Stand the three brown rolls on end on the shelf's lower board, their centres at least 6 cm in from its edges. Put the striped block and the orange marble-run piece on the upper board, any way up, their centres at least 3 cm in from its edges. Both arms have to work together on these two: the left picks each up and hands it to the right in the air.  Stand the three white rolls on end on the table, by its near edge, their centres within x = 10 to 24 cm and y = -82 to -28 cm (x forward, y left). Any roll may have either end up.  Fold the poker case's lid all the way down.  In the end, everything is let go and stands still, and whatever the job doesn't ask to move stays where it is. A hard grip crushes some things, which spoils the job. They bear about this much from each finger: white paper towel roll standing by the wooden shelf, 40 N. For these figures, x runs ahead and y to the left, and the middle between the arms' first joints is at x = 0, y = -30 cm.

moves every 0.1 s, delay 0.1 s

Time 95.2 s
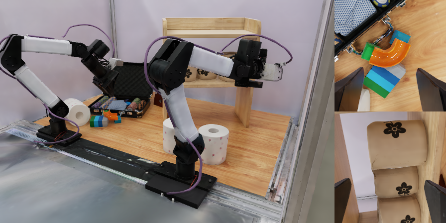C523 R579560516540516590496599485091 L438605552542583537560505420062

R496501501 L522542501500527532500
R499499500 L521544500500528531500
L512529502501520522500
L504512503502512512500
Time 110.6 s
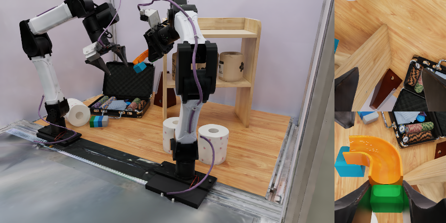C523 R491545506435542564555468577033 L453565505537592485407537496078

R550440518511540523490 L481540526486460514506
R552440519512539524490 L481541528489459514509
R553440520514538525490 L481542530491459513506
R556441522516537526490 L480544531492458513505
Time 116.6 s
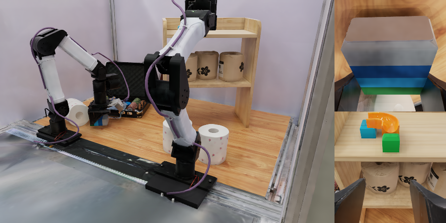C523 R531521514497499600600499503056 L416633546500600500507500400064

L503478497
R499497499 L502481497
R498496498 L503482498
R499496498 L505481500501500499490
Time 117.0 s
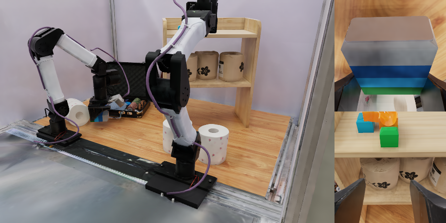C523 R532522515497501600600501503056 L416629545499600499508499400064

R499496498 L506481501
R499496498 L506481501
R499496499 L506483500
R500497499 L505485500
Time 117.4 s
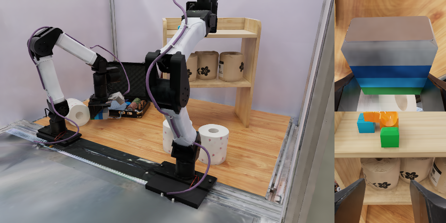C523 R531522515497500600600501503056 L417626546499600499508499400064

R500498500 L505488499
R500498500 L505490499
R500498500 L505490499
L505490500502500497490
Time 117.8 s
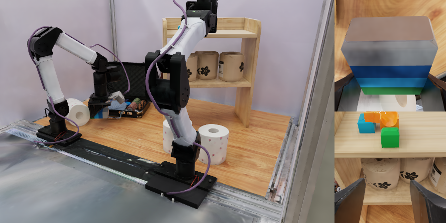C523 R531522515497500600600501503056 L417625546498600498508499400064

L505491500502500497490
L503494500
R500498500 L501498499
hold
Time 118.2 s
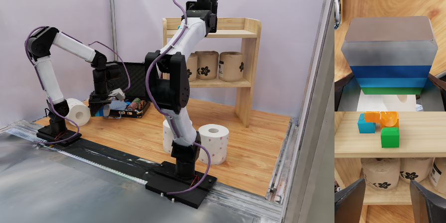C523 R531522515497500600600501503056 L418623546501600501508501400064

hold
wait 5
L517489498501507493490
L534477495502513485490
L557458496507520474490
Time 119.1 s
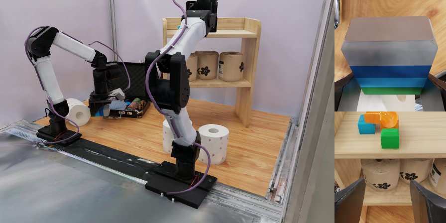C523 R531521515497500600600500503056 L419622546502600501506501400064

L572443497512525466490
L573435495514528464490
L571432493516530464490
L566431491517530466490
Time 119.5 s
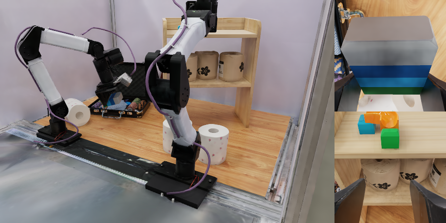C523 R531521515497500600600500503056 L439604543536593508483515403064

L564429490519531467490
L563426489521531467490
L562424488523531467490
R504495495502508515506 L560422487525530467490
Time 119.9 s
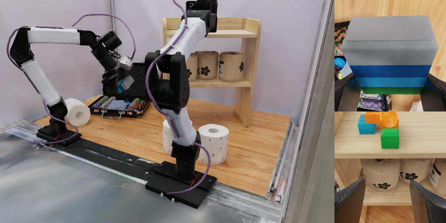C523 R531521515497500600600500503056 L455586539562578508463538415064

R508491489503516530506 L559419487527529467490
R507487483506520540513 L558416487529527467490
R506486479508520544509 L557414488531526467490
R502487478509518545514 L555411488534523466490
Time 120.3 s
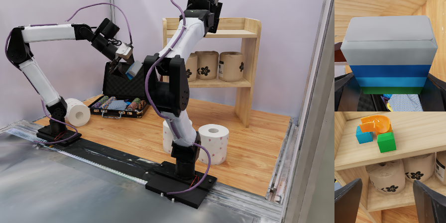C523 R532517511510494599596527492070 L469568534580559504456564438064

R502489478510516546509 L553409488535521466490
R497491480510511547515 L551406486536518465490
R493490480512508547510 L549402485536515463490
R487490481512502545510 L546400484534511462490
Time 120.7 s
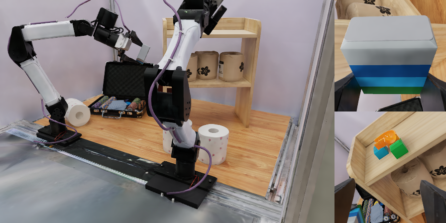C523 R529510503523487596576564490086 L482548529593537498465588469064

R481490482512498543500 L543399484532508461490
R477490482511493539500 L540399484528505460490
R474491483509490537500 L537400483525502459490
R465498488504483530500 L533401480523501458490
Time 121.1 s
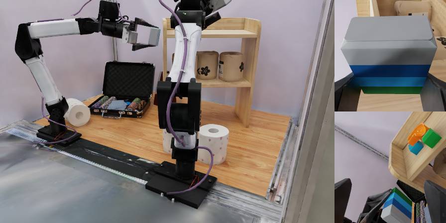C523 R520503495519480596548587508090 L496528522599511493489599495064

R456504492499478524500 L530401477522500457490
R469510498496484515500 L517420486517499465490
R485513503495493508500 L504439495511497473490
R501514506494501504500 L493456503506496481490
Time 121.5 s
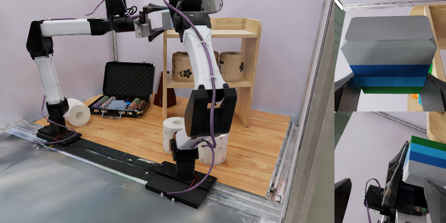C523 R508501492502478598528594520090 L506514515599489488512599510064

R504514507495503501500 L490463504503497485490
R502514507495502500500 L491469505502497487490
R501514506495502500500 L492472505501497488490
R501513506495501500500 L493475503501498490490
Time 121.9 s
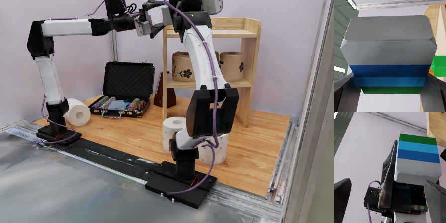C523 R509502492504479598526595519090 L506509515598483489519597514064

R500509504496501500500 L494480502500498492490
R500506502 L496486502500499494490
R499503502 L498494501
R499501501
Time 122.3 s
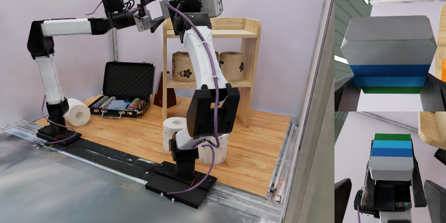C523 R509504493505483598526595515090 L504503516596475490527595515064

L501504499
L502506499
L502506499
L502506500
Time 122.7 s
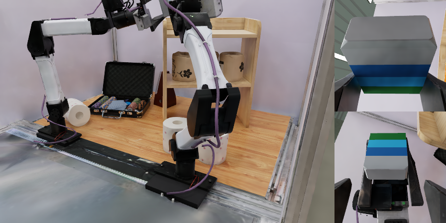C523 R509505493505483598526595515090 L504502516596473490528595515064

L502506500
R497492513504501499500 L502506500
R494484524507502498500 L502506499
R490482530507501498500 L502506499
R489483531506501498500 L502506500
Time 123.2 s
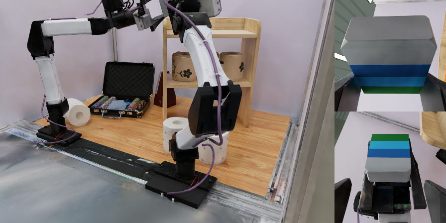C523 R508503496505482598526595516090 L504502516596473490528595515064

R492484522506501499500 L502506500
R496480512507501500500 L502506500
R498481506507501500500 L501505499
R499483504506501500500 L501503500
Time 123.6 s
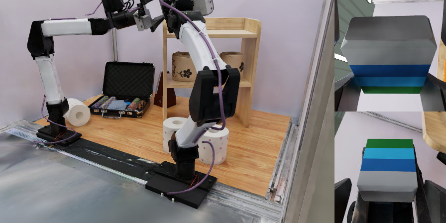C523 R504503506504482598526595516090 L504503516596474490527595515064

R499488503504500499500
R500492502503500499500
R501493500503500499500
R501495499502501498500
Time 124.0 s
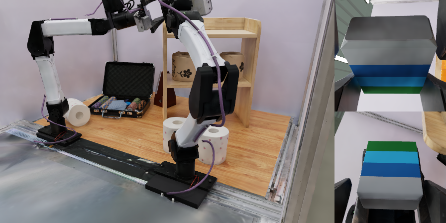C523 R503504508504483598526595515090 L505503516596475490527595515064

R501497500
R501500502501501498500
hold
R500499501501500498460
R500498501501500498460
R500498500501500498460
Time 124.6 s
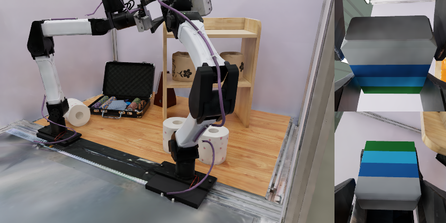C523 R503505508504484599527595514072 L504503516596474490527595515064

R501496500502500498460
R501496500502501498460
R501496500502501498460
R500496500
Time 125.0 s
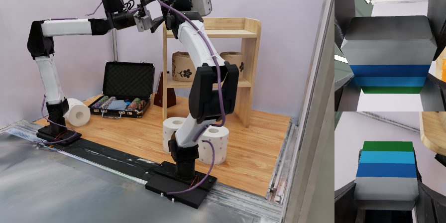C523 R503505508505484599527595514064 L504503516596474490527595515064

R500496500
R500496500
R500497500
R500497500
R500498500
L501502500
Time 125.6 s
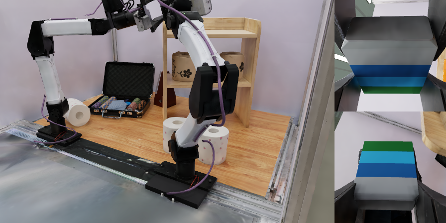C523 R503504508504483598528595515064 L504503516596473490528595515064

L501503500
L501503500
L501503500
L501503500500500502527
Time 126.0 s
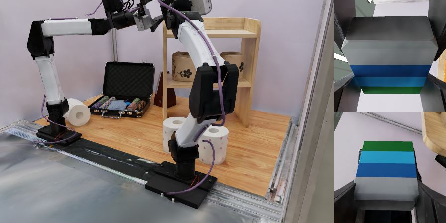C523 R503504508504483598529595515064 L504502516596473490528595515064

L501503499500500502527
L501503500500500502526
R500501499499499503490 L499497500
R500502499498498503490 L498493500
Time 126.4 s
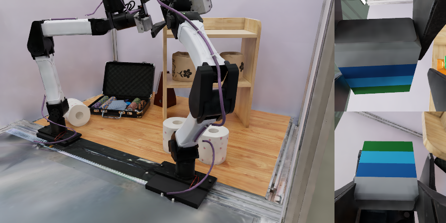C523 R503503509505481598531594516064 L505505516597477490524596514089

R499501499499498504490 L498493500
R500501499499499503490 L498493500
R499501499499499503490 L488504497501499499500
R499501499 L479516494501498500500
